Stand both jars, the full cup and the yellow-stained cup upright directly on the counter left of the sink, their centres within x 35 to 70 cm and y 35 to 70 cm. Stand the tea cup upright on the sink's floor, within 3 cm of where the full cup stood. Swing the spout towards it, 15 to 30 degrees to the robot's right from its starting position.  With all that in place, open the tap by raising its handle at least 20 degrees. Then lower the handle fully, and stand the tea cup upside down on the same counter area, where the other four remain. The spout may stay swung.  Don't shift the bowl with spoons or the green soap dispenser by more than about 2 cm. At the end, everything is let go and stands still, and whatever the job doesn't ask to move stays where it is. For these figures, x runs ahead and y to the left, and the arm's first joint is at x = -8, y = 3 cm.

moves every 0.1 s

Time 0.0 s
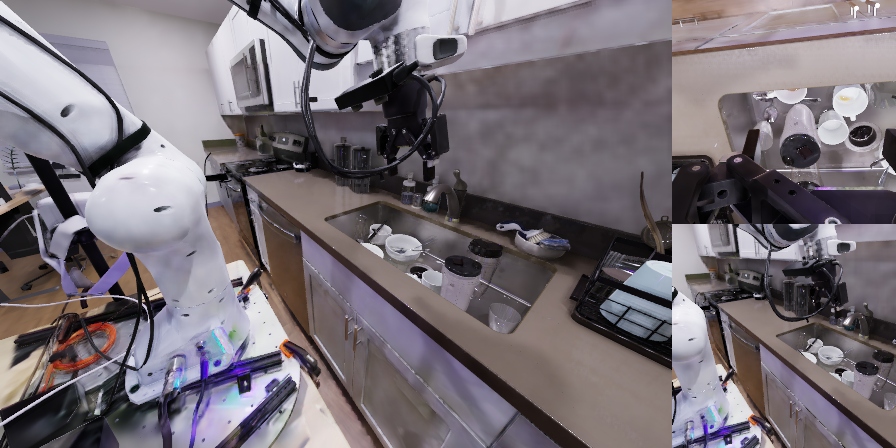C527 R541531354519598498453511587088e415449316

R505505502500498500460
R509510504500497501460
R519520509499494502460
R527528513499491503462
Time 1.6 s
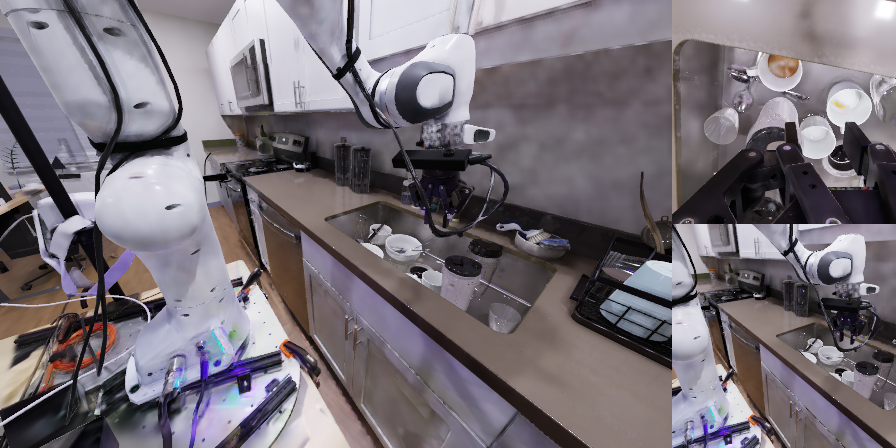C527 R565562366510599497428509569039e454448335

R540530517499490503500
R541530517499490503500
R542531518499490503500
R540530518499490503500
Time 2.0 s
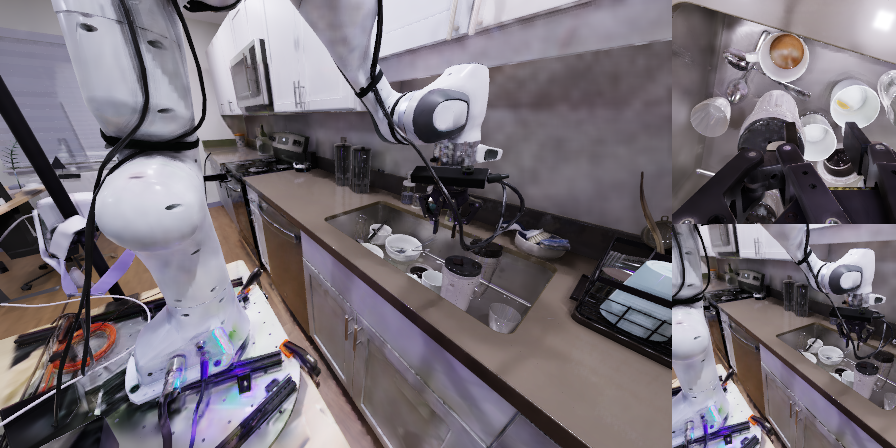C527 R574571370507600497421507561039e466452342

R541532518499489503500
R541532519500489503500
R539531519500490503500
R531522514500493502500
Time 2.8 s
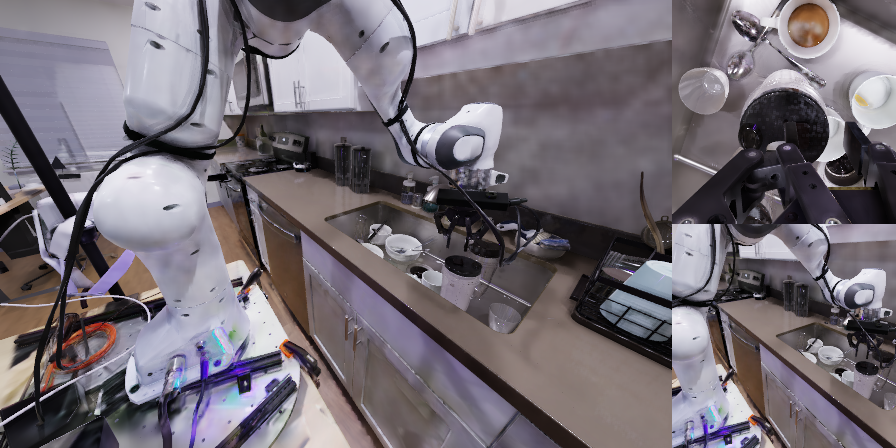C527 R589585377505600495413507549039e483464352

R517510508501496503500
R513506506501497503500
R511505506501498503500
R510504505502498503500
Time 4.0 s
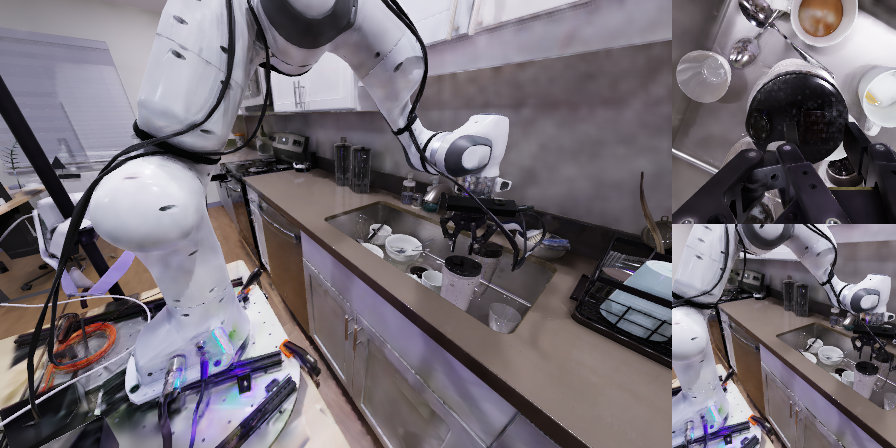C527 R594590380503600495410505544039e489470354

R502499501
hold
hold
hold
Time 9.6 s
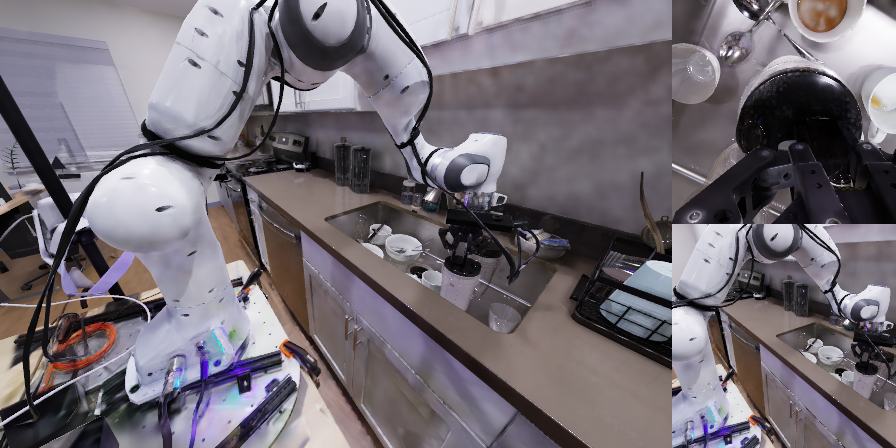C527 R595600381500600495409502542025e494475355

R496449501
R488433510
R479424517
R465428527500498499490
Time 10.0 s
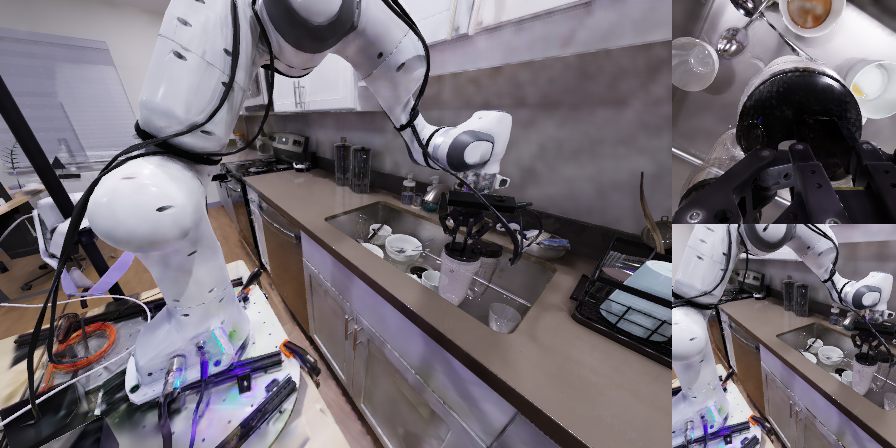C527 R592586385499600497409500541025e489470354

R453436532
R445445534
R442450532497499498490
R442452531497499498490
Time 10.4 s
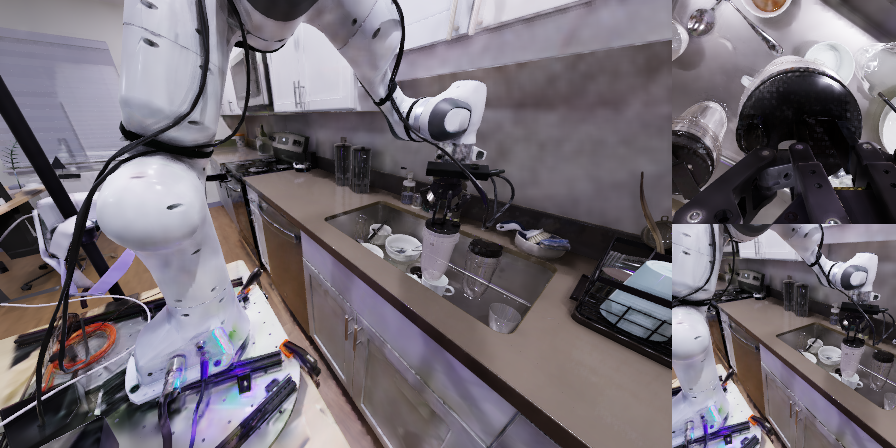C527 R579572398498600498408499538025e478461353

R443451529498500497490
R448456525498500497490
R453461521498501497490
R458466517498501497490
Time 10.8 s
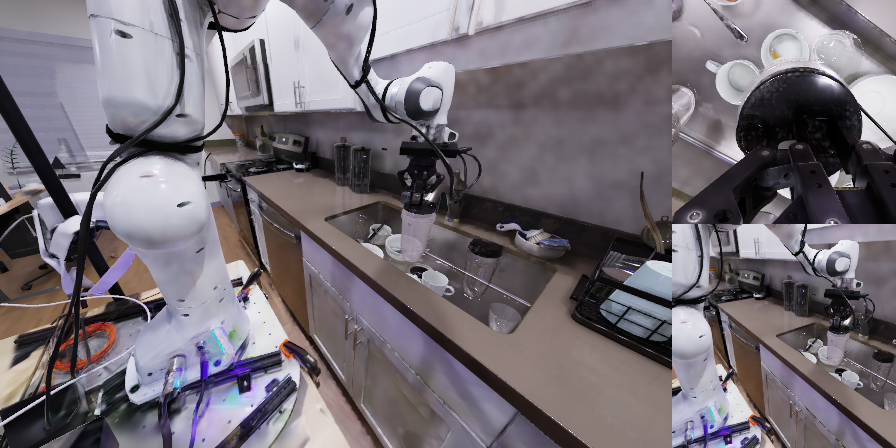C527 R565562409497600498407498536025e469455351

R461471517498501497490
R462473518498501497490
R462475520498501497490
R462477521499500497490
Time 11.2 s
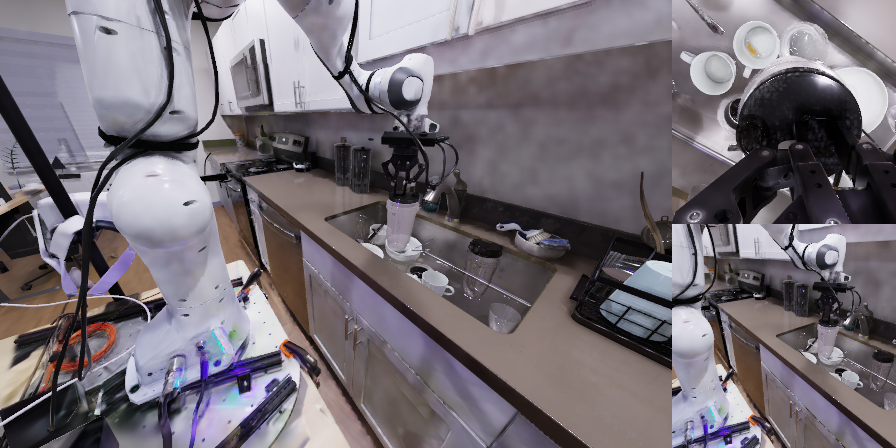C527 R554557417497600498406498535025e463453350

R462478522499500496490
R462480522499501496490
R462482522498501496490
R462484523498501497490
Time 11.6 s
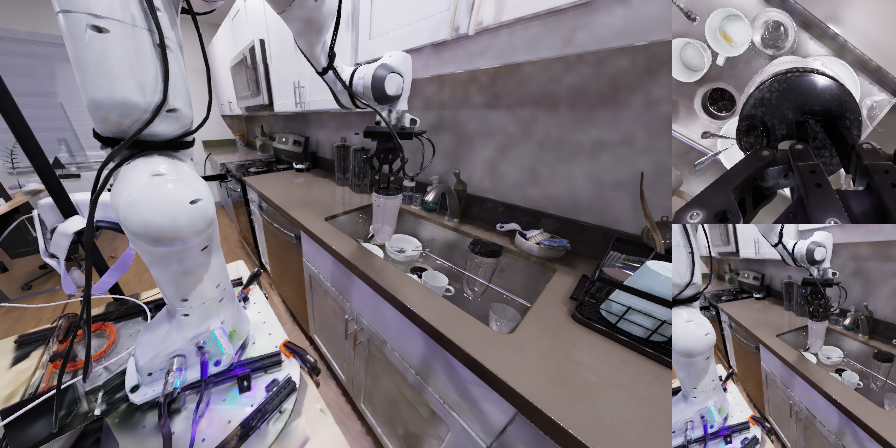C527 R542554427497600498406497534025e459451350

R463485523498501497490
R464487523499501496490
R465487523499501496490
R465487523499501496490
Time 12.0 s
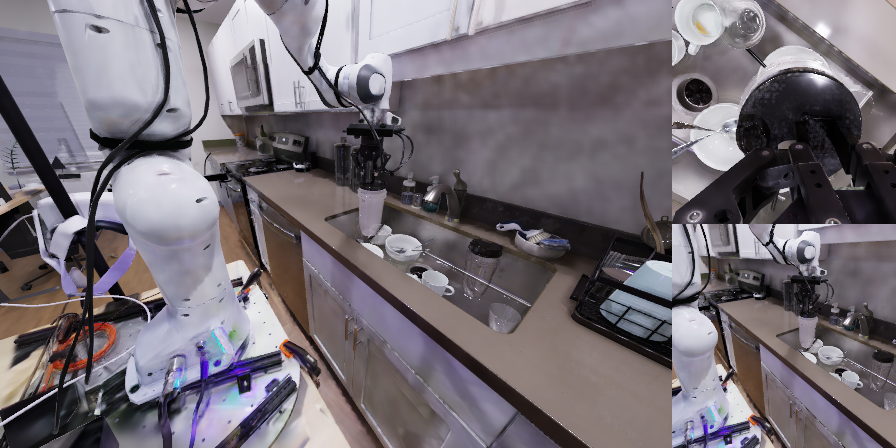C527 R531553437496600498406497533025e456451351

R465487524499501496490
R465487524499501496490
R466487524499501496490
R467487524499501496490
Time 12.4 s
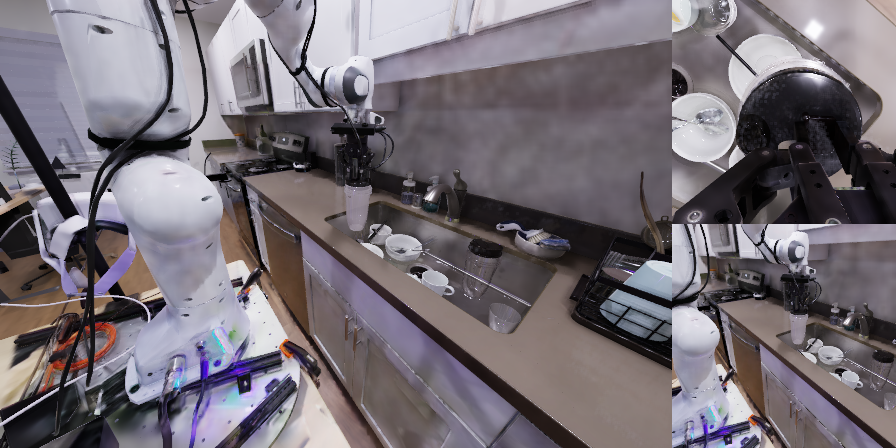C527 R519552446496600498405497531025e454451353

R468486525499501496490
R469485526499501496490
R470485528499501496490
R471485530499501496490
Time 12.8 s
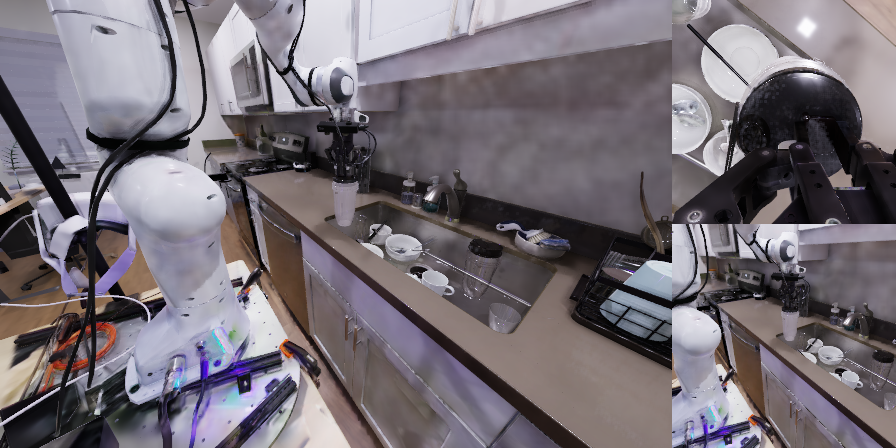C527 R507551454496600499405497530025e452451354

R472487532499501496490
R472489534499501496490
R472490535499501496490
R473491535499501496490
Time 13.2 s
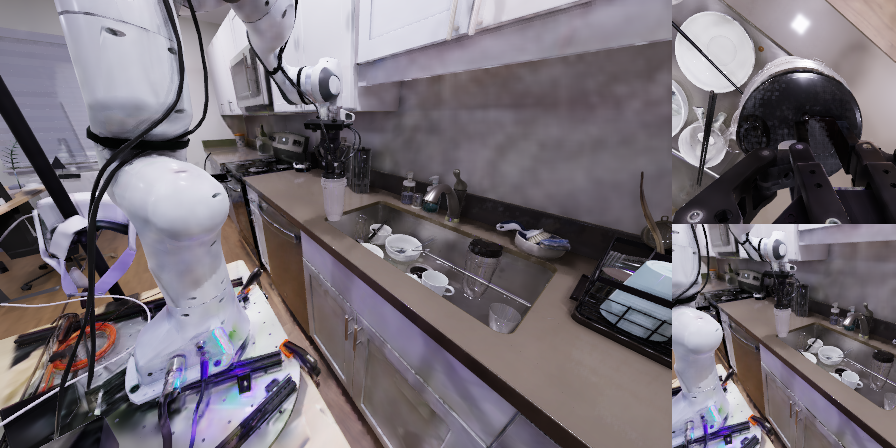C527 R496550463496600499404497529025e451452357

R473490536499501497490
R473490536500501497490
R474490536500501497490
R473490537500501496490
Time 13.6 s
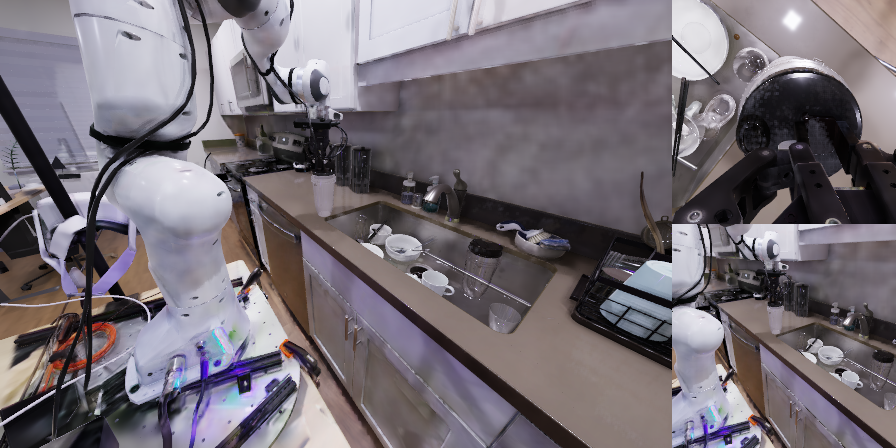C527 R485549473496600499404496527025e451453362

R473490537499501496490
R472490538499501496490
R472490538499501496490
R472491539500501496490
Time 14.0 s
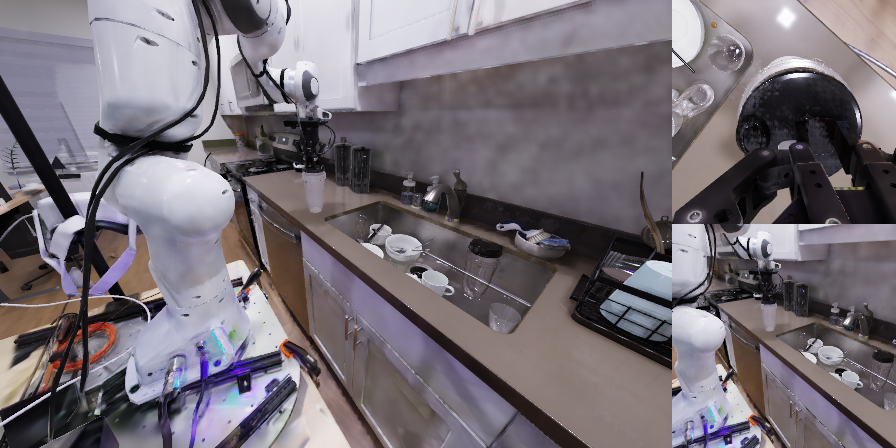C527 R475548482496600499403496526025e451456368

R472491539500501496490
R472491539500501496490
R471491540500501497490
R472491540500501497490
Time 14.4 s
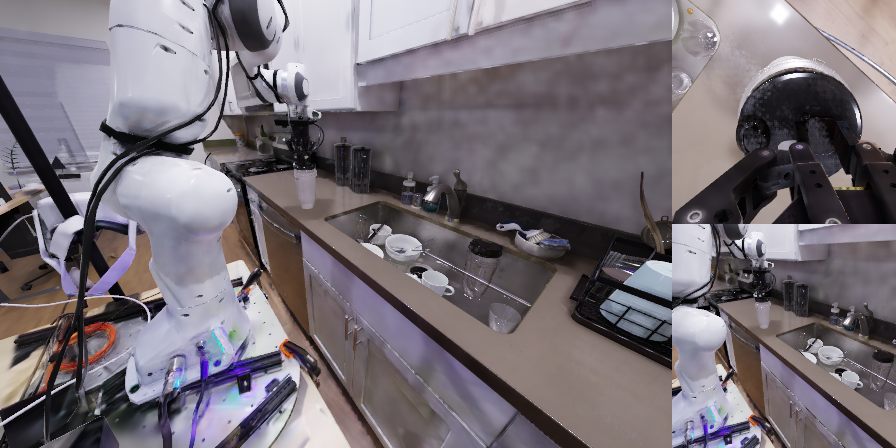C527 R464547492495600499403496524025e451460374

R471491541500501496490
R471491542500501496490
R470491542501501496490
R470491542501502496490
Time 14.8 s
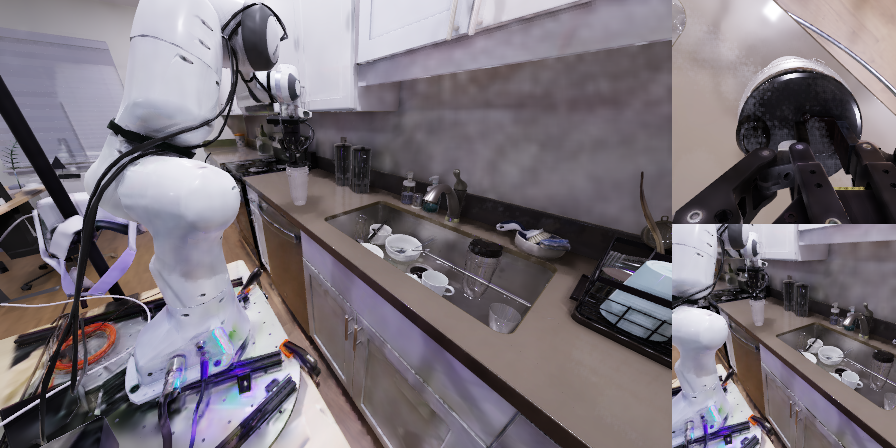C527 R453546501495600499403496523025e449466382

R471491542501502496490
R473491540501502496490
R481492533501502496490
R485496529501502496490
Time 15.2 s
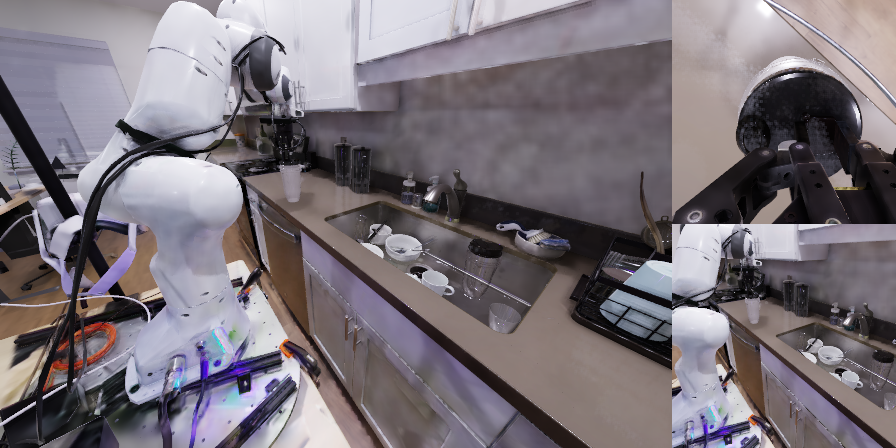C527 R444546510495600499403496522025e447472390

R488498525501502496490
R489499523501502496490
R490499520501502496490
R493497517501502496490
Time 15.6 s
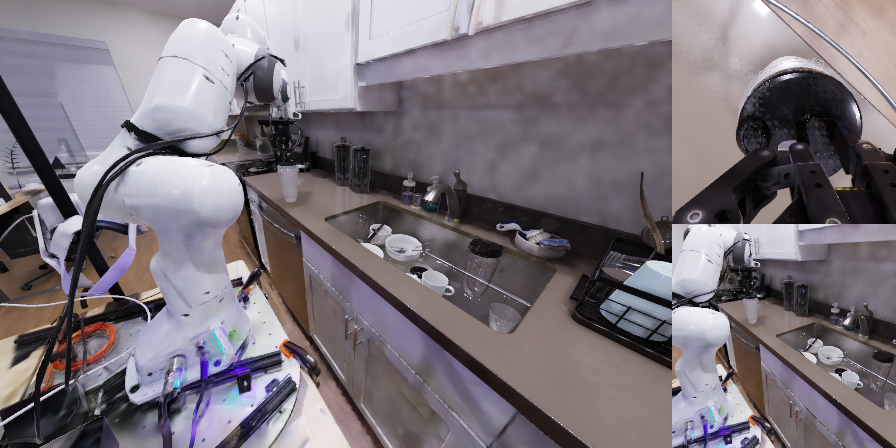C527 R440548514495600499403495522025e446478394

R496498513501502496490
R499500510501502495490
R501501508501502495490
R501502507501502495490
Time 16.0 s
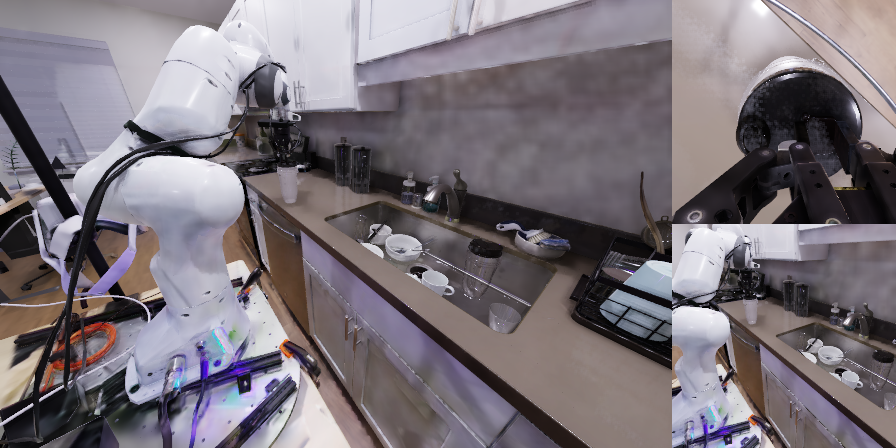C527 R440550515494600498402495522025e445480396

R501502507502502495490
R501500507502502495490
R501497507502502495490
R501496507503502495490
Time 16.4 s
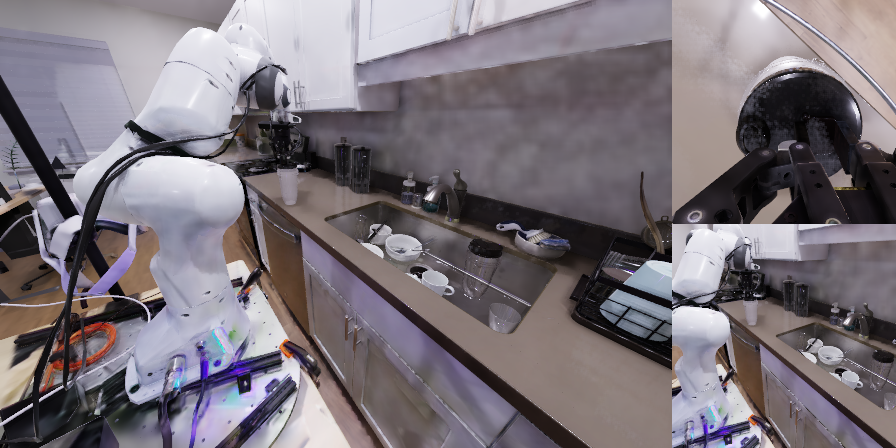C527 R440551515494600497402495522025e445481397

R501494508503502495490
R501494508503502495490
R501494508503502495490
R500494507503502496490
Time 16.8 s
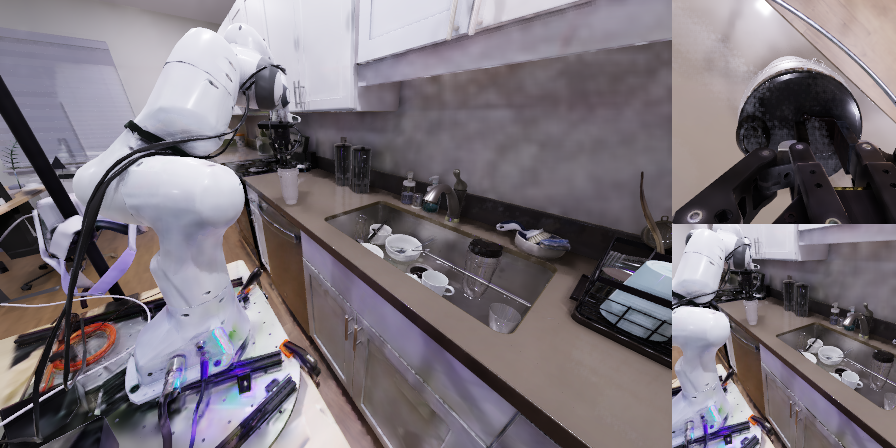C527 R440551516497600498403497523025e445481397

R500496505502501497490
R501497502
R503499500
R503499500
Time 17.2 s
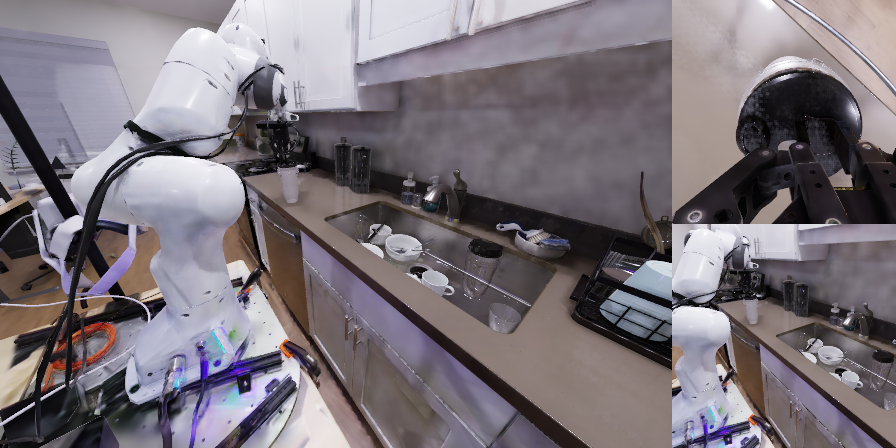C527 R439550517499600500403499523025e444481397

R502500499
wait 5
R499502499
R500504499
R500506499
R500508499
R500510499
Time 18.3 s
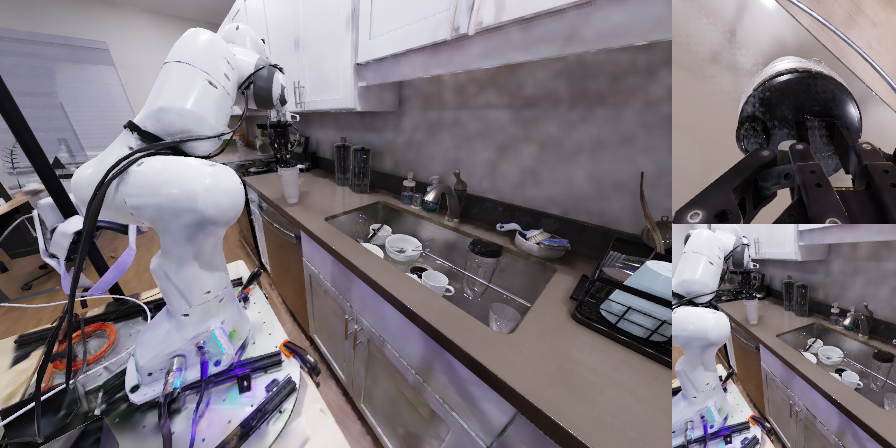C527 R440550517499600500403499523025e444481397

R500511499
R500512499
R500512499
R500512499
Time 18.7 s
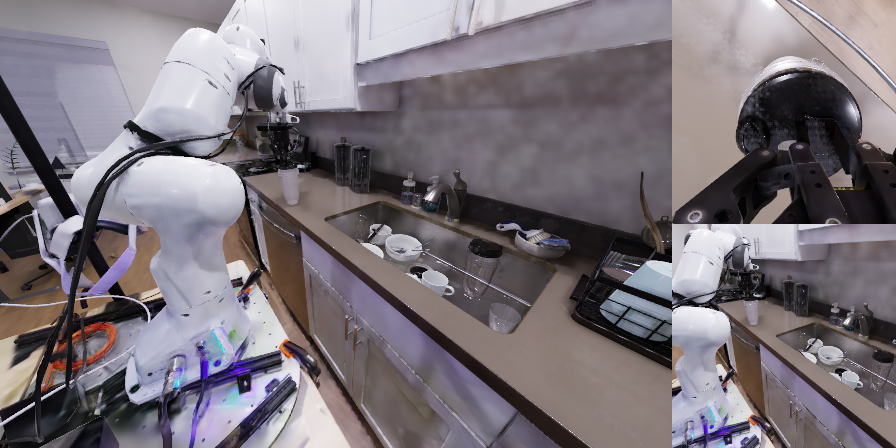C527 R440552517499600500403499523025e444481397

R500500500
hold
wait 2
R500500500500500500517
R500500500500500500517
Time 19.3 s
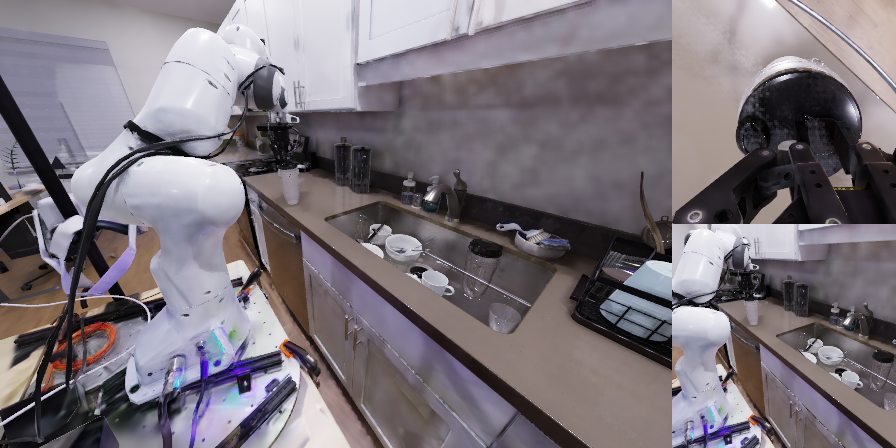C527 R440552517499600500403499523028e444481397

R500500500500500500517
R500501500500500500511
R500502499
R500503499
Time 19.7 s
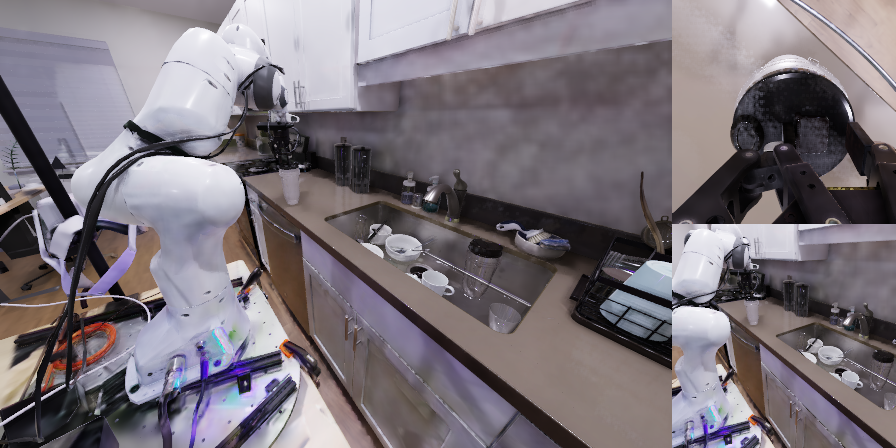C527 R440552518499600501403499523042e444481397

R500503499
R500503499
R500503499
R500503499
R500503499
R500502499
R500494499
R500485500
R502467498
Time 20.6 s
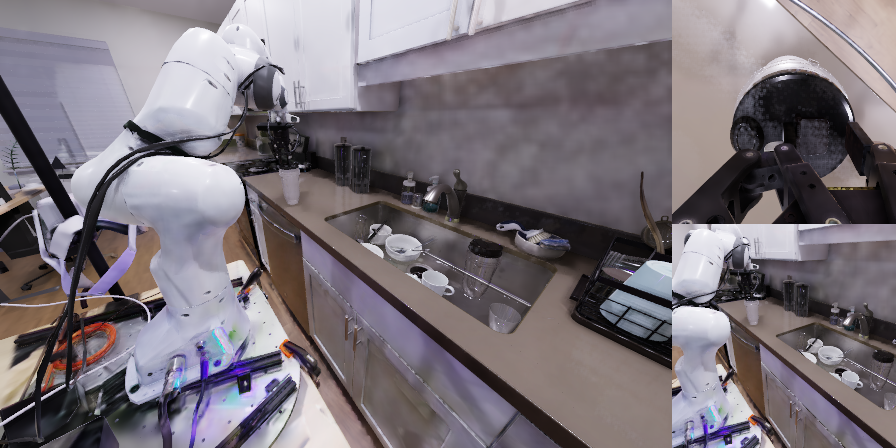C527 R440551518499600500403499523041e444480397

R503451495
R511453483499503501500
R517463471498504501500
R522476463497505502500
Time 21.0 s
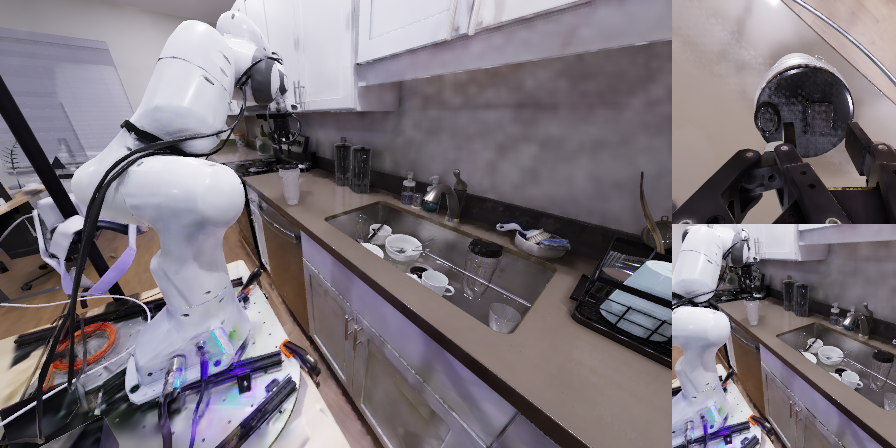C527 R443540515500600501403500525041e444477394

R525488455496507503500
R526494450496508504500
R525497449496508504500
R525500450498508504500
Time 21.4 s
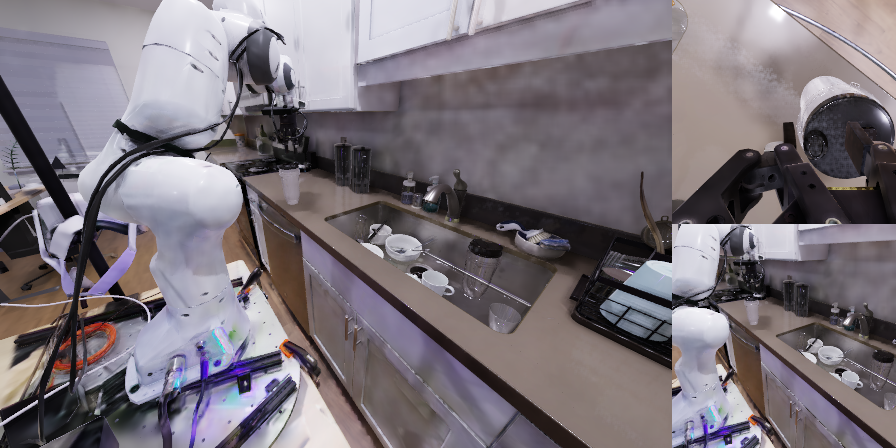C527 R453538504499600497405500532041e448469386

R525502451498509504500
R524504452499509504500
R525508454499508504500
R525510456500508505500
